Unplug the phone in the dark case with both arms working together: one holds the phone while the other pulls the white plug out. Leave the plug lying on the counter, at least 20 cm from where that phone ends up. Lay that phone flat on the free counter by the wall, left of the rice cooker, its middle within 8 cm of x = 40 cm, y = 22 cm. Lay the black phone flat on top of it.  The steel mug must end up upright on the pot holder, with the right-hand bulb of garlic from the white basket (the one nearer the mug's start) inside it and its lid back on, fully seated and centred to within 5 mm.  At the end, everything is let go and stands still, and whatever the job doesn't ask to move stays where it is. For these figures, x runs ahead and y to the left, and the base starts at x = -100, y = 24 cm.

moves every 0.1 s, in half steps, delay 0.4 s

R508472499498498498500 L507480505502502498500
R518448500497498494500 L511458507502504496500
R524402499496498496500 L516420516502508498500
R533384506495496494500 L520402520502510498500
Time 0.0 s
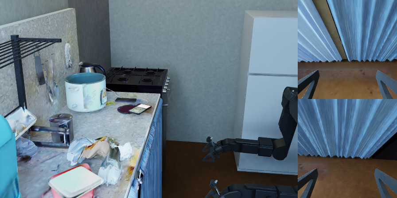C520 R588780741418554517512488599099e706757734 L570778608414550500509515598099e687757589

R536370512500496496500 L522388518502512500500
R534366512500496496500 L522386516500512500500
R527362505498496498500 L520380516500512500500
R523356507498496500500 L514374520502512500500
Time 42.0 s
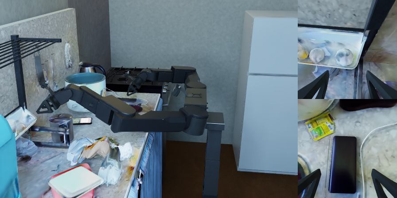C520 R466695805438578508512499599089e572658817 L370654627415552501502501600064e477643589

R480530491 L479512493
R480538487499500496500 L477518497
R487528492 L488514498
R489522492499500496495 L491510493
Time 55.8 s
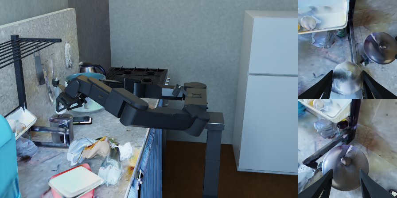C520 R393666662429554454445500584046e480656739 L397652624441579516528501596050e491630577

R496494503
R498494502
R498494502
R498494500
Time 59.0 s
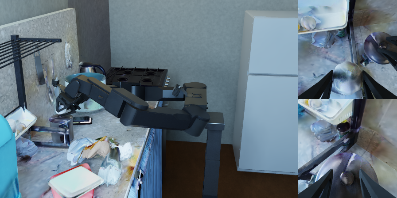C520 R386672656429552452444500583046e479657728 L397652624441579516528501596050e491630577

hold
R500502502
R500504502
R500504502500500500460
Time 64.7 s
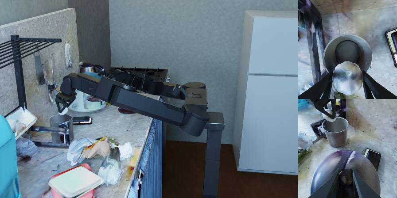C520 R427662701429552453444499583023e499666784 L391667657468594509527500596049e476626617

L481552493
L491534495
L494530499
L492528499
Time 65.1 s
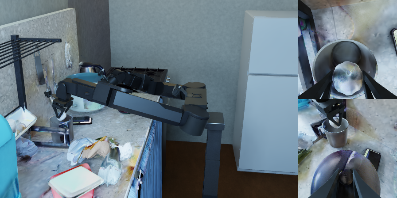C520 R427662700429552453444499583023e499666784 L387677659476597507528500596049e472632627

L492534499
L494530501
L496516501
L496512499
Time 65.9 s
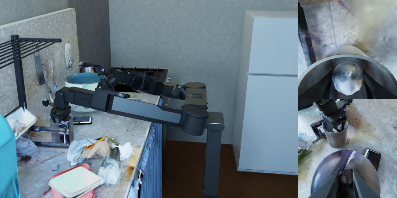C520 R426662701429552453444499583023e499666784 L384688659477597507527499596049e469639630

L498514500
L498508500
L500504498498500500514
L500504498498500500506
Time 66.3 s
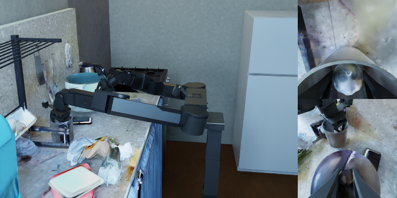C520 R426662701429552453444499583023e499666784 L383691659477597507527499596049e469640630

L500504500498500500505
hold
hold
hold
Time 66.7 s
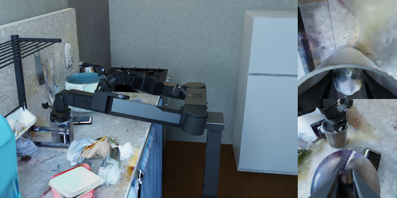C520 R426662701429552453444500583023e499666784 L383691659477597507527499596052e469641630

hold
hold
hold
hold
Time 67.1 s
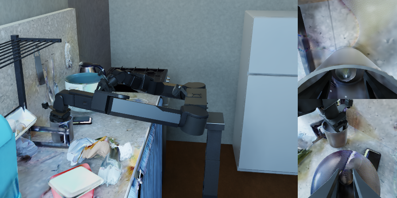C520 R426662701429552453444500583023e499666784 L383691659477597507527499596055e468641630

L506482499
L510460497
L514436496503504504500
L513410494504506512500
L517402491507514519500
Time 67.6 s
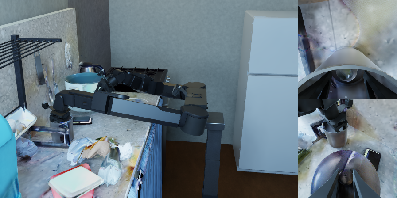C520 R426662701429552453444500583023e499666784 L383692659477597506526500596055e469641630

L523410495510520525500
L530442510510528525491
L533466521507534523491
L535484529507536521490
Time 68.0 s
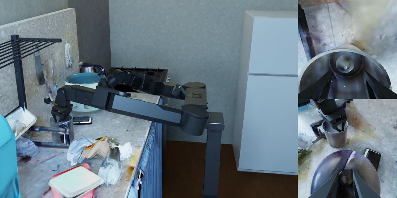C520 R426662701429552453444500583023e499666784 L385683660474596507530501595055e471636626

L532484526507532521495
L524476511506518513500
L519474507506516513494
L514472512509518517494
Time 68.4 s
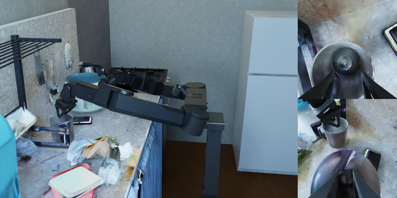C520 R426662701429552453444500583023e499666784 L389676662460590518547503588045e474630612

L517474508508516513500
L512476502506512511500
L513476504506512511500
L513478506508514511500
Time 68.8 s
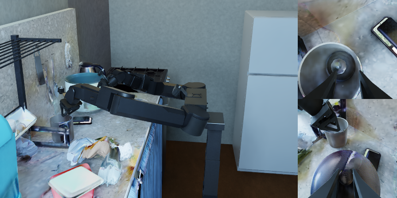C520 R426662701429552453444500583023e499666784 L392677666455585528559505580036e476630605

L515478506508514511500
L510482499505508507500
L505484495505504503500
L501482494
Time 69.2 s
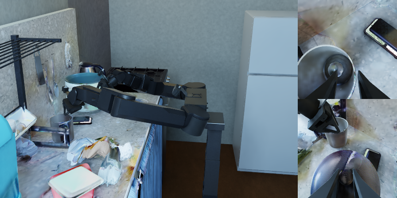C520 R426662701429552453444500583023e499666784 L394676668452580535566508574035e477631601

L501484492
L501484492
L501484492
L499486494
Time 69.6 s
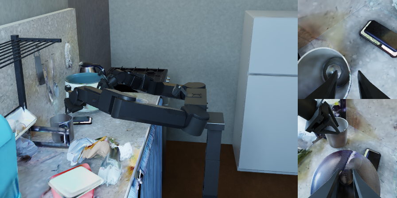C520 R426662701429552453444500583023e499666784 L396675670451578539570509571035e477631599

L500492498
L500492500
L500494500
L500494500
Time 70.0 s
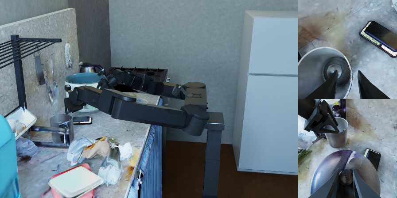C520 R426662701429552453444500583023e499666784 L396675669451577540570508571035e478631598

L500494500
L500494500
L500494500
L500496500
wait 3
L499514504
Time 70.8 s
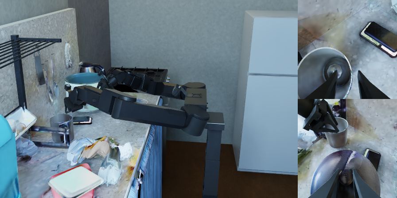C520 R426662701429552453444500583023e499666784 L396674669450577540570508571035e478631598

L495526509
L497530507
L497538508
L497542508
L497542508
L499536508
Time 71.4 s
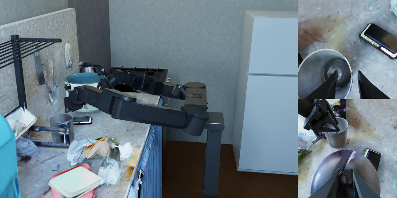C520 R426662701429552453444500583023e499666784 L395673669449576541570508571035e478631598

L499534508
L499536508
L499542510
L499544510495500497500
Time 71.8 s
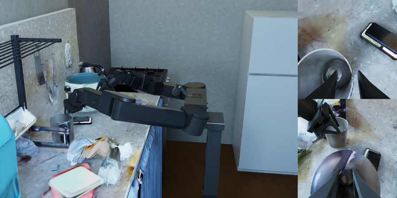C520 R426662701429552453444500583023e499666784 L394676669449575541570508571035e477633598

L501538510495500497500
L504530512
L504526512
L504526512
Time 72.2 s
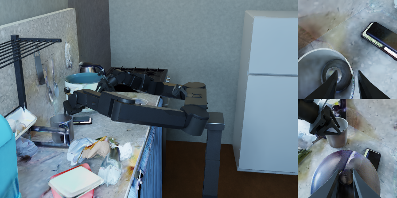C520 R426662701429552453444500583023e499666784 L394679669449575541569508572035e477634598

L504524512
L503520508
L500508502
L500502500
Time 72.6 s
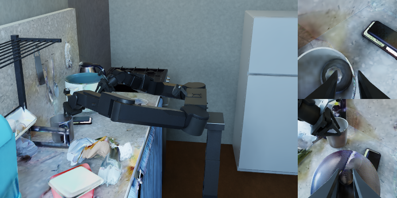C520 R426662701429552453444500583023e499666784 L393680669449576541569508572035e476634599

hold
hold
L503506504
L503508506
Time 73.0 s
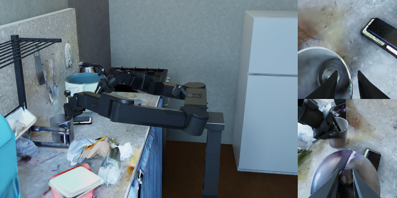C520 R426662701429552453444500583023e499666784 L394683671450577540569508571035e475635600

L505508505500502500466
L503504504500502500466
L502500502500500500481
L502500500500500498490
L502500502500500498490
L500498502500500500490
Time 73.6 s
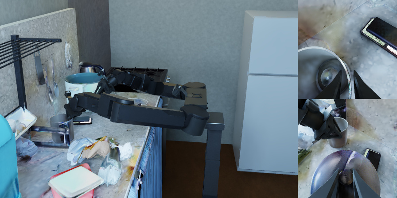C520 R426662701429552453444500583023e499666784 L394684671449576540569508571016e475635600

L503486504
L505472505
L507456507
L508442511
L510424515
L513412518505500505490
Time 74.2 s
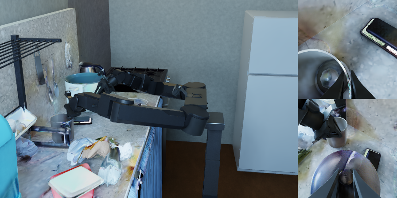C520 R426662701429552453444500583023e499666784 L394684671450577540570508571011e475635600

L509430517505502505490
L504452512505502505490
L501470504
L500472502
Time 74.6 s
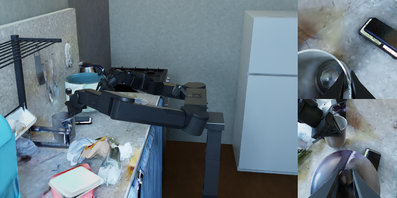C520 R426662701429552453444500583023e499666784 L396679672451578538569508572011e476633601

L500472500
L500472502
L500472502
L500478500
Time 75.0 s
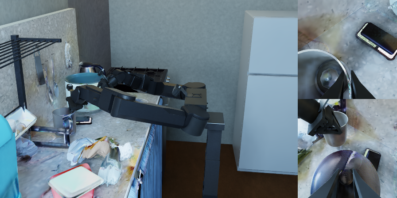C520 R426662701429552453444500583023e499666784 L397675674451578539570509571011e477631601

L500490498
hold
hold
hold
R520498523 L514498510500504500490
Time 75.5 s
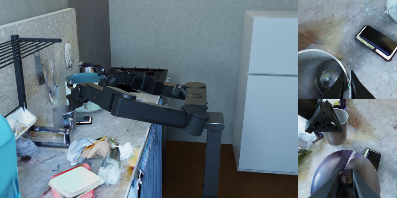C520 R426662701429552453444500583023e499666785 L397672674450577540570509571011e477630601

R539500547 L530498522500508500490
R535498547 L530496522500508500490
R535500547 L536494525500512500490
R545502546 L543494528500514500490
R555500559 L554494534500516500490
R535500547 L535494521500510500490
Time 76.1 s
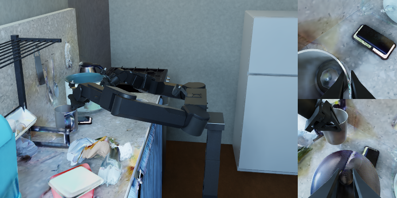C520 R430662706429552453445500583023e503666788 L400672677451577541572509569011e478629601

R536500539 L535494521500512500490
R547502542 L542494526502514500490
R554502563e565522545 L556492536502516500490e499504492
R535502547e545520530 L540494524500512500490e499506492
